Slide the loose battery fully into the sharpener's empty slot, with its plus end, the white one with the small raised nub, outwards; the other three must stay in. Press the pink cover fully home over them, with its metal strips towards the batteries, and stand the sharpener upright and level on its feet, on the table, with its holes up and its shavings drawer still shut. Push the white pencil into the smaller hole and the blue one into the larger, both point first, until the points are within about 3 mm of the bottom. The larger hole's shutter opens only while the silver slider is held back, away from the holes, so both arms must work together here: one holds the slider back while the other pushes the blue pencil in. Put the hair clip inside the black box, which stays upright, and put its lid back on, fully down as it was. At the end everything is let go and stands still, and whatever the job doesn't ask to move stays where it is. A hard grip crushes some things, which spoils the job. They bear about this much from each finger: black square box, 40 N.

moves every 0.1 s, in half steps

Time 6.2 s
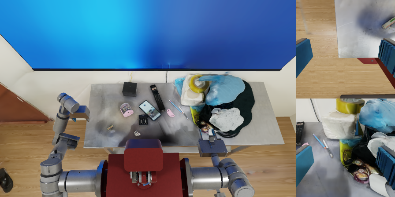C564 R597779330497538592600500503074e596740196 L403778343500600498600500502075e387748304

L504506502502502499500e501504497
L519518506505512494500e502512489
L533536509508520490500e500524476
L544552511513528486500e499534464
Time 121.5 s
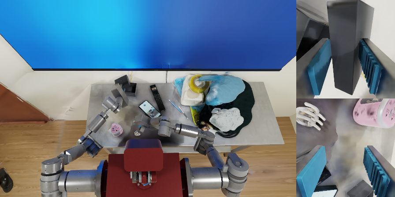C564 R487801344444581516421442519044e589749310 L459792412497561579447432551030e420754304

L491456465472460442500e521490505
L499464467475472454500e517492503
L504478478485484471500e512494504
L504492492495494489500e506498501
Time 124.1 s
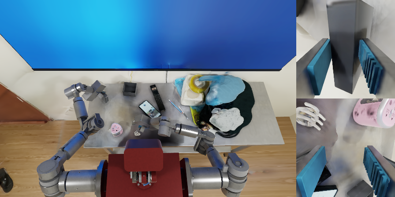C564 R487801344444581516421442519045e589749310 L425800402519592535433538436030e428734315

L535506488490482475500e509484506
L528502491492488481500e507488503
L517500496495492489500e504494502
L507498500e504498499
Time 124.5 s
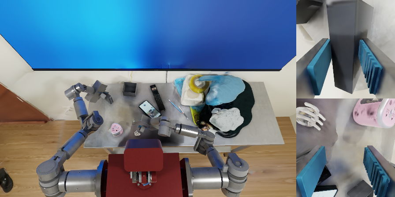C564 R487801344444581516421442519045e589749310 L430801401527591532443542429030e429732316

hold
hold
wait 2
L500506500
L499514498
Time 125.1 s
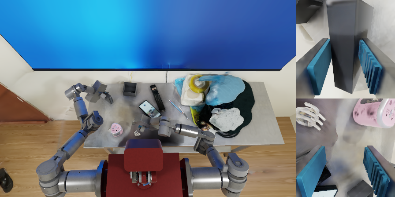C564 R487801344444581516421442519045e589749310 L430801401527591532443542429030e429731316

L499514498
L500510500e512486504
L500508500e515482504
L503504501
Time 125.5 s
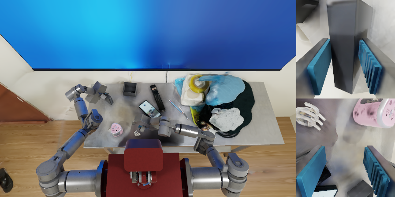C564 R487801344444581516421442519045e589749310 L430804401527591532444542429030e431730317

L500504500
L500506500
hold
hold
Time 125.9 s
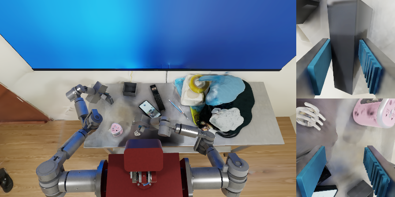C564 R487801344444581516421442519045e589749310 L430804401527591532444542429030e431730317

L500500500500502500517
L500500500500500500517
L500500500500500500506e508494502
hold
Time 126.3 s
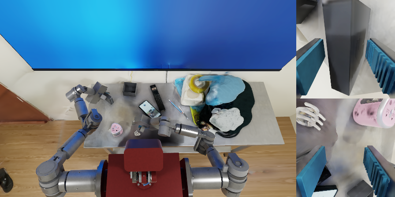C564 R487801344444581516421442519045e589749310 L430805400527591532443542429046e431729317

hold
hold
L500488500500500500510
L500476500500500500510
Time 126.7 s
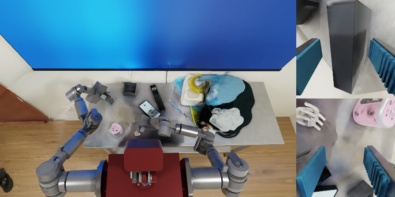C564 R487801344444581516421442519045e589749310 L430803401527591532443542429054e431729317

L500472500
L500472500500500500510
L500472500500500500510
L500474500
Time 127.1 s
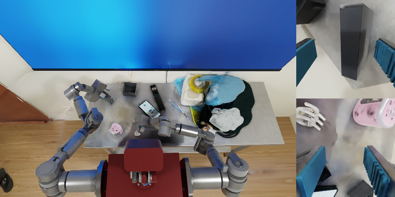C564 R487801344444581516421442519045e589749310 L430797400527591532444542429065e433727318

L500486500
L500496500
hold
hold
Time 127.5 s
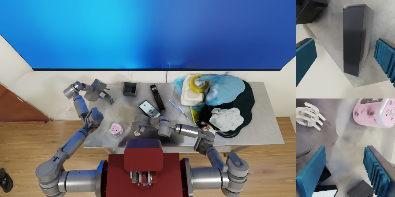C564 R487801344444581516421442519045e589749310 L430796401527591532444542429065e433726318

hold
hold
R545506547512504489500e515494507
R631508633534516469500e543482516
R654500649538520464500e549480518
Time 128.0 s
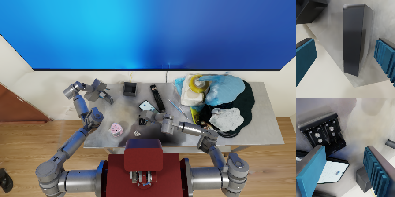C564 R504801361457585532415450517045e593748312 L430796401527591532443542429065e433726318

R582494577519510482500e526490509
R516498516
hold
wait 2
L497500499501500502500e502502499
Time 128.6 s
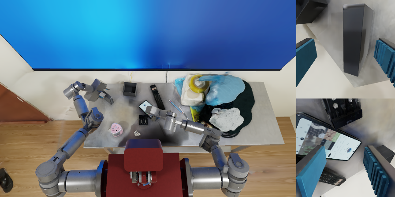C564 R510800367462585537413454517045e596747313 L430796401527591532443542429065e433726318

L489502495502502506500e501508497
L479502490500504510500e498512497
L469504487499508516500e494518495
L464500486499510520500e494524492
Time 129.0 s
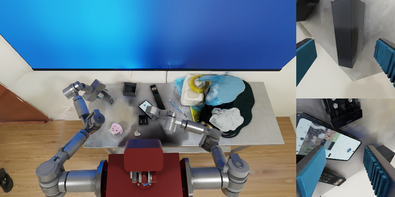C564 R510800367462585537413453517045e596747313 L426795399520593531437537432065e433729316

L463496482500512524500e496530488
L465492481501514526500e499534484
L474488479502518528500e497536482
L485484479502522528500e498538480
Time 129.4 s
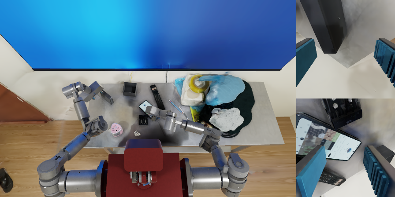C564 R510800367462585537413453517045e596747313 L418793395505595531423523440065e432736313

L500480478502524528500e498538480
L513478476503528529500e499538477
L531478474504532527500e501538473
L546478468504532524500e501538473
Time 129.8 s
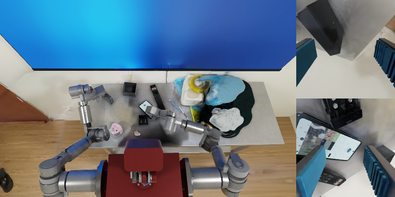C564 R510800367462585537413453517045e596747313 L422788390492594533409507458065e432744308

L560480464505534521500e502538472
L570482457503536518500e504534471
L578486451503536515500e504532471
L582488446504536512500e506532469
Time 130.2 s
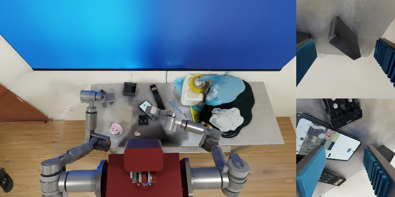C564 R510800367462585537413453517045e596747313 L437784381490592538402496483065e433751303

L580492443504536509500e506528469
L574494442503534508500e507526471
L568496441502530506500e506520474
L560496446502526503500e505516479
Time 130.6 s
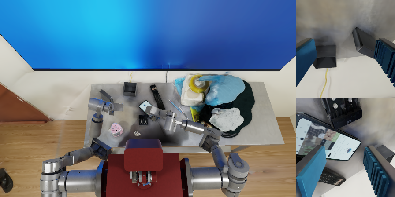C564 R510800367462585537413453517045e596747313 L452783369494591542401491506065e434756297

L547498455501522502500e505512482
L535498466500516500500e504508488
L521498481500508500500e503504493
L509500492e503502498
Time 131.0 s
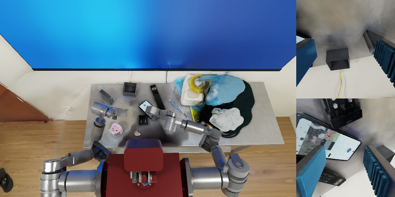C564 R510800367462585537413453517045e596747313 L458782363498591542402490516065e434757295

L503500498
hold
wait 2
L512514492500504500500e498508489
L537552469500516500500e493528461
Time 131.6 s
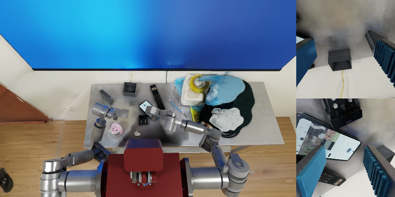C564 R510800367462585537413453517045e596747313 L460785362499590543402490519065e434759292

L571592437500530500500e486550427
L599614397498538494500e482556400
L614612370495538489500e481550392
L606588368493534486500e485536404
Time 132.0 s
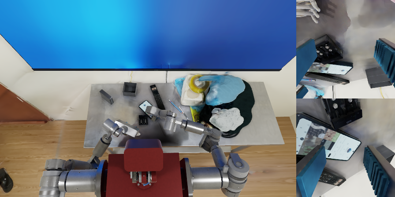C564 R510800367462585537413453517045e596747313 L481807340515591540410496544065e431769274

L573552406495522489500e492520435
L529520458497508495500e496508473
L504502492
hold
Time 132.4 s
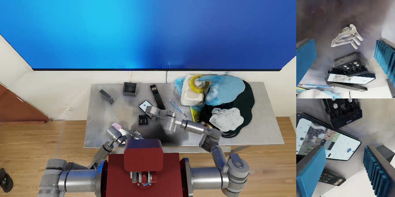C564 R510800367462585537413453517045e596747313 L488812331521591536413500550065e430771267

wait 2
L505508507
L507518514500502500500
L506518513
L505518511
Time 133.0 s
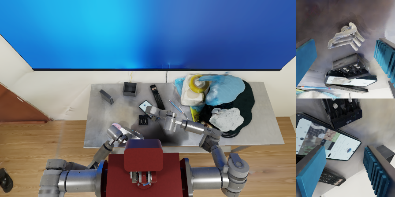C564 R510800367462585537413453517045e596747313 L488815333521591536414500551065e430771268

L505520511
L504520509
L502518506
L502516503
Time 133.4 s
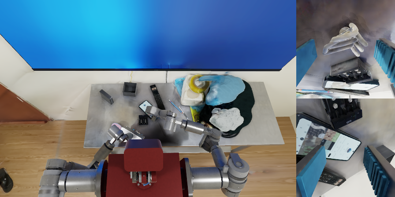C564 R510800367462585537413453517045e596747313 L489819335521591536414500551065e430771268

L503516505
L502510503
Le504500492
L500500500500502500495
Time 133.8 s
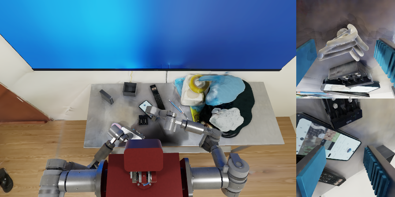C564 R510800367462585537413453517045e596747313 L489820336521591536414499551064e430771268

L500500500500502500495
L500500500500500500495
L502500499500500500495
L502500499500500500495
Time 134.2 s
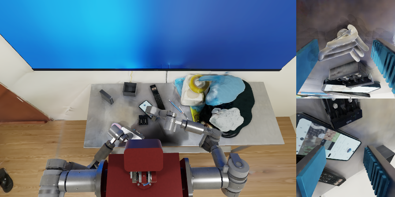C564 R510800367462585537413453517045e596747313 L489821336521591536414499551057e430771267

L500500500500500500495
L500500500500500500495
L500500500500500500495
L500500500500500500495
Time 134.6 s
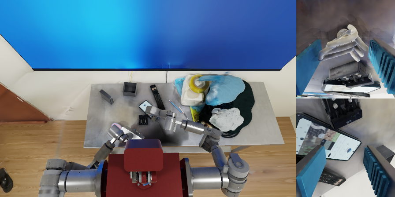C564 R510800367462585537413453517045e596747313 L489821336521591536414499551051e430771267

L500500500500500500495
L500500500500500500495
L500500500500500500495
L500500500500500500495
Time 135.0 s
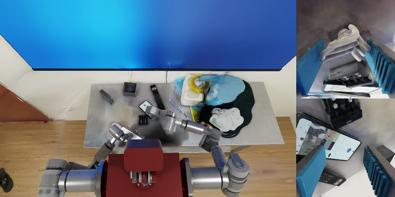C564 R510800367462585537413453517045e596747313 L489821336521591536414499551045e430771267

L500500500500500500495
L500500500500500500495
L500500500500500500495
L500500500500500500508
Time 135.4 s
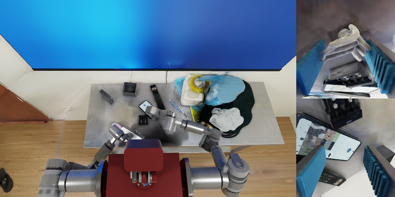C564 R510800367462585537413453517045e596747313 L489821336521591536414499551044e430771267

L500488500
L500476500
L500482500
L500482500
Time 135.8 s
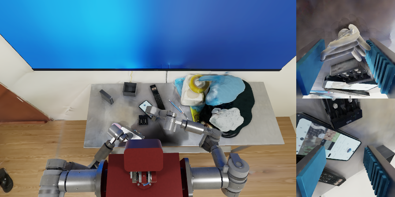C564 R510800367462585537413453517045e596747313 L489818335521591535414500551044e431771268

L500476500
L501484502
L501484502
L500476500
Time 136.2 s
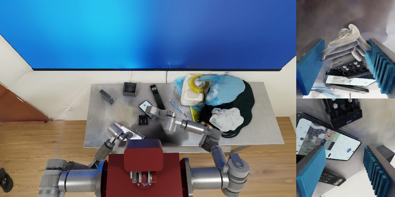C564 R510800367462585537413453517045e596747313 L489813335521591535414500551044e432770269

L500482500
L500494500
L498500501
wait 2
L493494522507496500500e491500508
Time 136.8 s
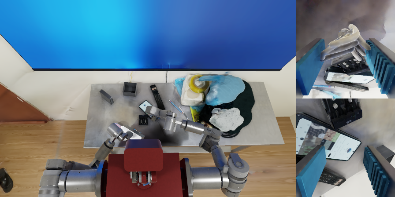C564 R510800367462585537413453517045e596747313 L489812336521591537414499551044e431770271

L477476576522484497500e468498534
L460450629536472492500e443492561
L451428651543470488500e432486574
L453424637540476487500e435480567
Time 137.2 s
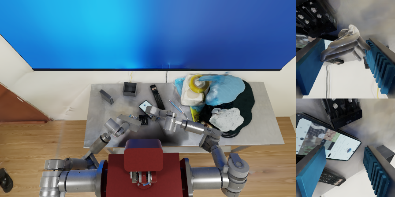C564 R510800367462585537413453517045e596747313 L481800362518576562405496532044e422768281

L469444589528486491500e456484545
L488476535512496496500e481492518
L496496505
hold
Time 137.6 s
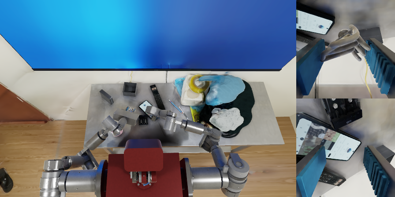C564 R510800367462585537413453517045e596747313 L478794370517570570404495528044e417766287

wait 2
L501502509e502498503
L500504529504498499500e501494512
L501508555508496497500e499488523
L500510578511494498500e498482533
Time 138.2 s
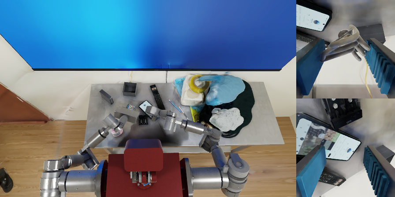C564 R510800367462585537413453517045e596747313 L479797378517567572404495527044e416764290

L496510593512494496500e498476540
L490510602513494494500e495472542
L485510605513494491500e495468545
L481508603512494489500e495466545
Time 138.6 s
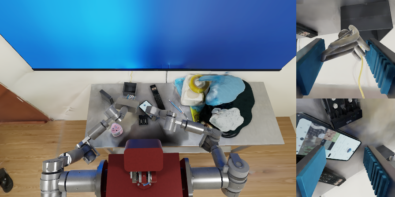C564 R510800367462585537413453517045e596747313 L477799399517559579402498522044e416759298

L475506595509494489500e497466541
L474504581508494490500e498468536
L475502566506496491500e497472531
L481500547504498492500e496478522
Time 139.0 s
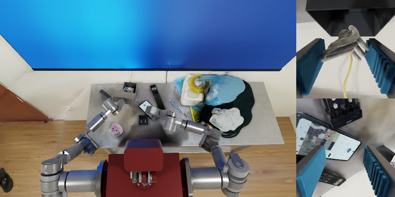C564 R510800367462585537413453517045e596747313 L472801415518554582402504519044e415753305

L488498528e499486513
L495500511e501494504
hold
hold
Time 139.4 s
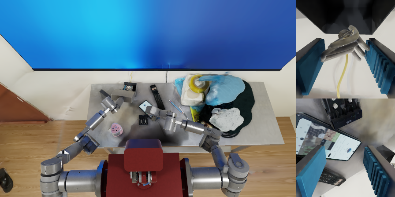C564 R510800367462585537413453517045e596747313 L470801417518554582402506518044e415751307

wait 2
L501510504
L502520511
L503514508
L505510507
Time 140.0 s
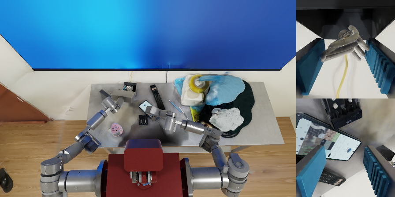C564 R510800367462585537413453517045e596747313 L471804419518554582402505518044e417750307

L503514508
L503514508
L502514506
L502512506
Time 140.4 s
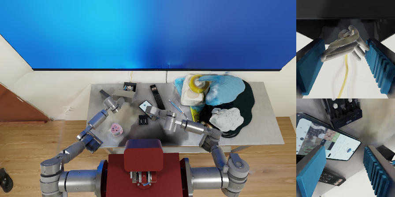C564 R510800367462585537413453517045e596747313 L471807420518554582402505518044e419749308

L503512508
L503510508
L503508505
L502508503
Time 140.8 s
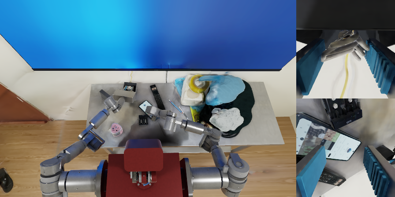C564 R510800367462585537413453517045e596747313 L471809421518554582402505518044e422748309

L502508503
L501508504
L501506504
L502504503
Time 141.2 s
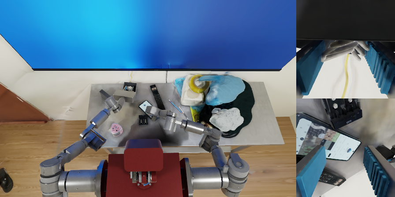C564 R510800367462585537413453517045e596747313 L472811422518554582402505518044e424746310

L501504502
L501504502e500488510
L499504503e501486512
L501502504
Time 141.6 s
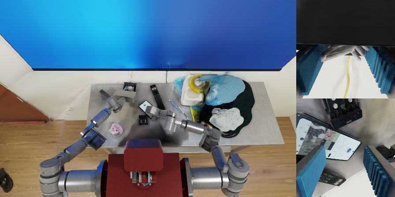C564 R510800367462585537413453517045e596747313 L472812422518554582402506518044e425744312

L501504502
L501502502
L499504503
L502504503
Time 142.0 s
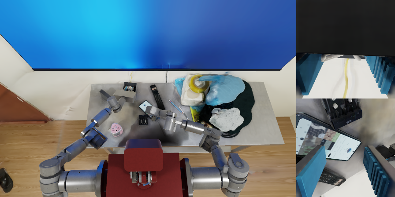C564 R510800367462585537413453517045e596747313 L472813423518554582402505518044e426743312

L502502503
L501502502
L501504502
L501504502
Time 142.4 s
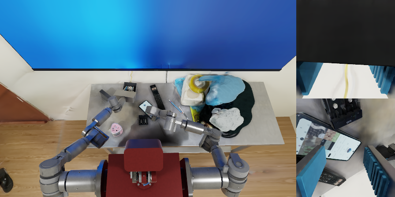C564 R510800367462585537413453517045e596747313 L472814423518554582402505518044e428742313

L501502502
hold
hold
hold
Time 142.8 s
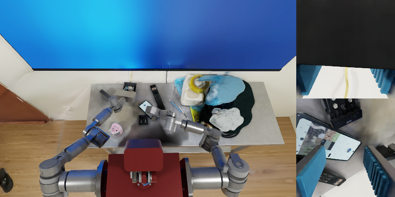C564 R510800367462585537413453517045e596747313 L472814423518554582402505518044e429741313

hold
L500500500500500500514
L500500500500500500510
hold
